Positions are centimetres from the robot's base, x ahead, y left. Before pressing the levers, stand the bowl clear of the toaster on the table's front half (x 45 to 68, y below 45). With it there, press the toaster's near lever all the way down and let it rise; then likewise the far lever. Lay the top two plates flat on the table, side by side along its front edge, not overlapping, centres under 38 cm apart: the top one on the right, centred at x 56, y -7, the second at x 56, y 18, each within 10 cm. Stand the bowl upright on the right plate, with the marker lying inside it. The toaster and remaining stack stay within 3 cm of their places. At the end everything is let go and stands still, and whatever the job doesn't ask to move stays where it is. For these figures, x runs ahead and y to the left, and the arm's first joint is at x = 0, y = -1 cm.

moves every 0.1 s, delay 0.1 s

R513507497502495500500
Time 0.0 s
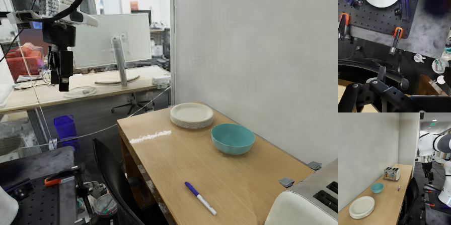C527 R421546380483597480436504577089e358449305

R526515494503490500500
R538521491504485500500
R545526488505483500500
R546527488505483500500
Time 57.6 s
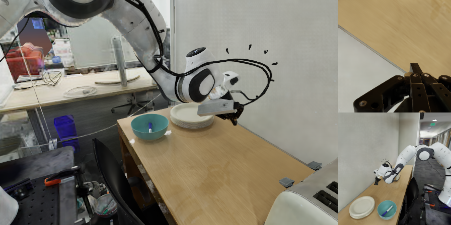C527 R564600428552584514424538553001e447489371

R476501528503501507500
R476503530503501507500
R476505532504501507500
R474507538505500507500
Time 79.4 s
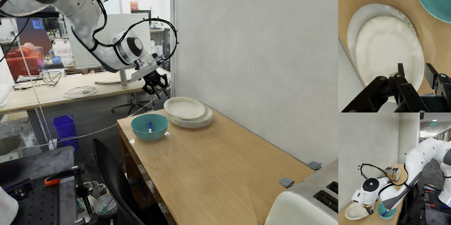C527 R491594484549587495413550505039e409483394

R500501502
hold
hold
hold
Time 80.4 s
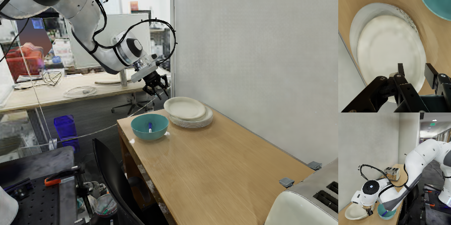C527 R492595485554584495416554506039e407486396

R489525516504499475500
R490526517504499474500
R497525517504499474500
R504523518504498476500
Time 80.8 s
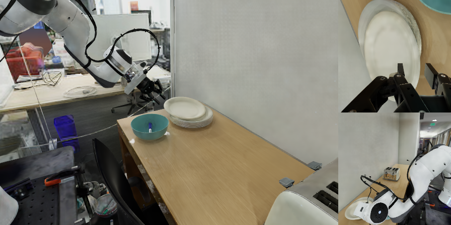C527 R488602487572569495431572508039e397494401

R507516516503498482500
R513512512502498488500
R516507509502499493500
R517504507501499495500
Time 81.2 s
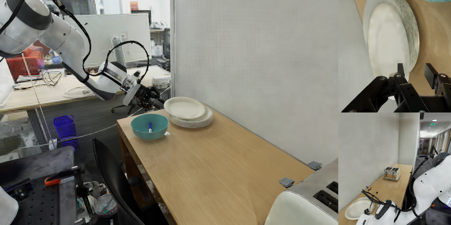C527 R489609490583556497444583509039e390506405

R515502506501499497500
R513503505
R511504504
R511505503
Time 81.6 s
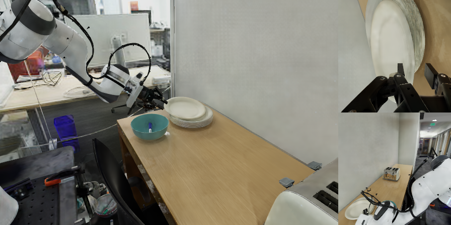C527 R493610491584554497447584510039e391510406

R511505503
R508504503
R505503503
R503502503
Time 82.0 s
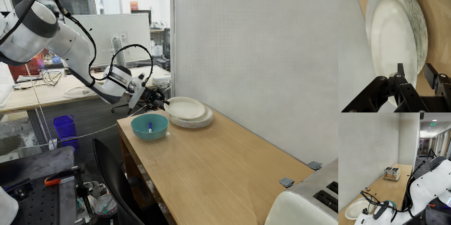C527 R495611491585553497447584510039e393512406

R502501503
R501501503
R502500503
R502501502
R501501502
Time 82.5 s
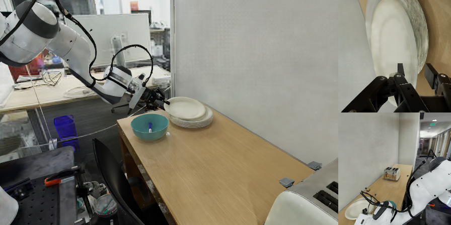C527 R495611491585553497447584510039e393512406

hold
hold
hold
hold
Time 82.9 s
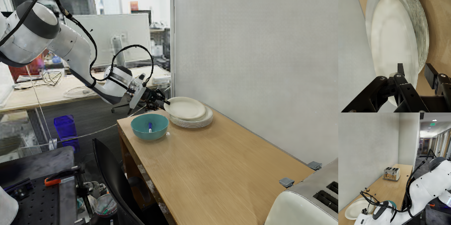C527 R496611492585553498447584510039e393512406

hold
hold
hold
R500500499500500500462
R500500499500500500462
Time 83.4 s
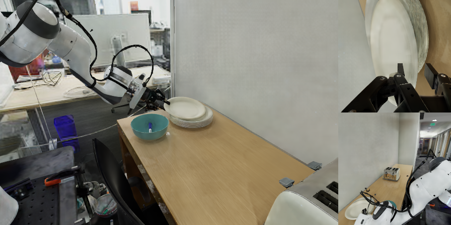C527 R496611492585553498447584510037e393512406

R500500499500500500465
R500500499500500500475
R500500499500501500484
R500500499500501500493
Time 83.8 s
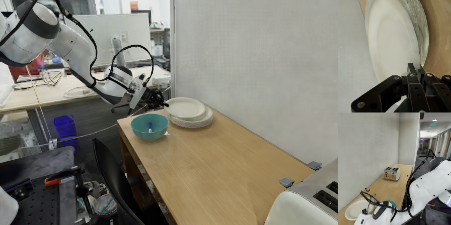C527 R496611492585553499447584509008e393512406

R500500499500501500493
R500500499500501500493
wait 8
R500486498496500497493
R500472497492501494493
R501458484491503494493
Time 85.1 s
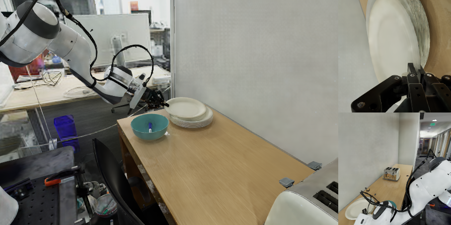C527 R496610491585552497448585510007e393512406

R502447470492505495493
R502452458494506497493
R502460447495508500493
R500469441496508502493
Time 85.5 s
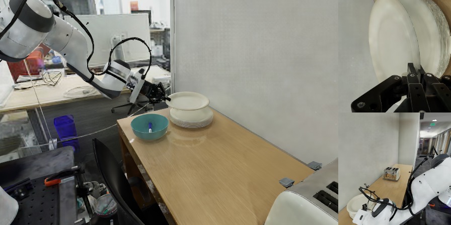C527 R499600486588547490454588509007e391507405

R497479452496506502493
R495485451497506502493
R495488449498507502493
R497489444499509501493
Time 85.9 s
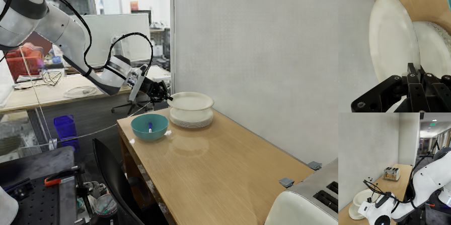C527 R501595474586547482454588510007e389499404

R496489454499507501493
R496490453499507501493
R496490451500508501493
R497491445500509501493
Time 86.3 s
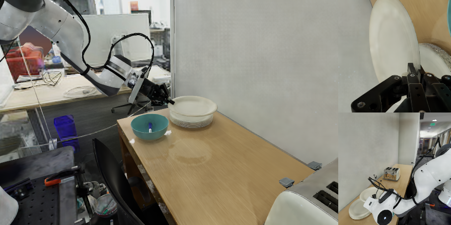C527 R503595462584547475455588514007e388495402

R496491455500507501493
R496492454500507502493
R496492452500507502493
R497493447500508502493
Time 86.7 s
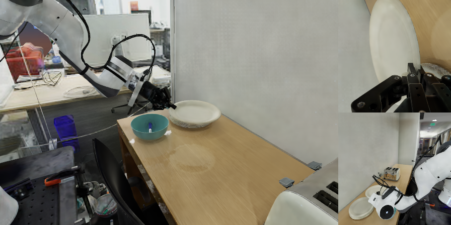C527 R504595450582548468456588518007e388491401

R495492456500507501493
R495493455500507502493
R495494453501507502493
R497495448501509502493
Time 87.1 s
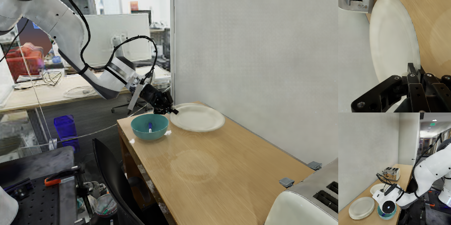C527 R506595438579548461457588521007e389488400

R496495457501507502493
R496496457501507502493
R497498455501508502493
R498499449501509502493
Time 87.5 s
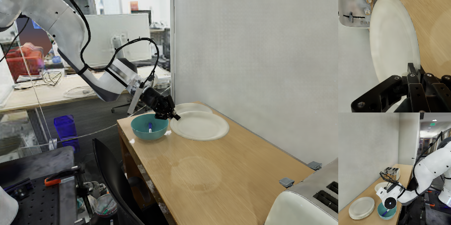C527 R507596427576547455459588524007e389486399

R497498458501507503493
R497499457502507503493
R497501456502508503493
R498503451503509503493
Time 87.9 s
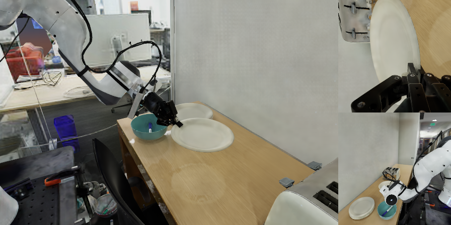C527 R508597415572546448462589526007e391485398

R497502461503507503493
R497505460503507504493
R497507459504507504493
R498511455504509504493
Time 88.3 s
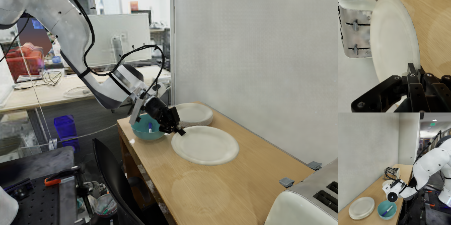C527 R510599403568546442464589529007e393485398

R497509464504507504493
R497515466505506504493
R497522467505506503493
R496528465504507503493
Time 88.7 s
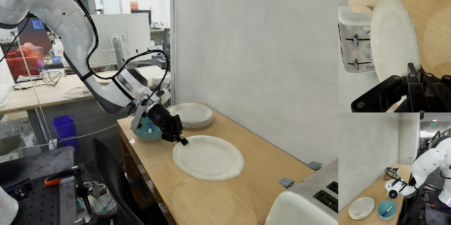C527 R511601392563546438466589531007e397485397

R496525472504506503493
R497529478503505503493
R497529484503503502493
R497528488503503502493
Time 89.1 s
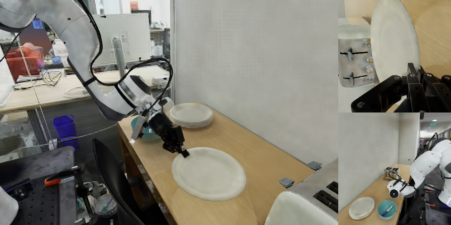C527 R511608383559548434467588534007e400487398

R498523492503502501493
R499521497503501501493
R499519500503500501493
R499518501503500502493
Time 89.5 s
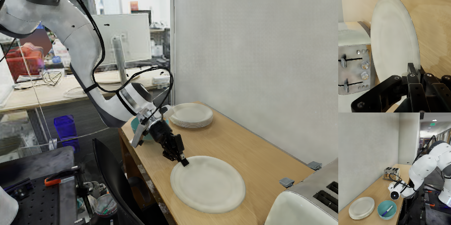C527 R511614380557548433468588535007e402491400

R499516501503501502493
R500515501503501502493
R500514502503501501493
R500514502503500501493
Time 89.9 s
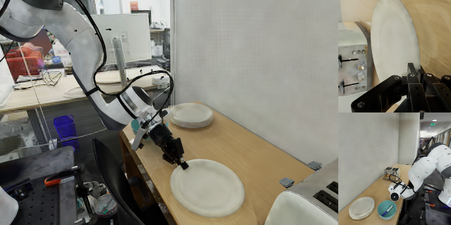C527 R511617380557548433467588535007e403494400

R499514502503500501493
R499511501503500501493
R499509501503500501493
R499507501503501502493
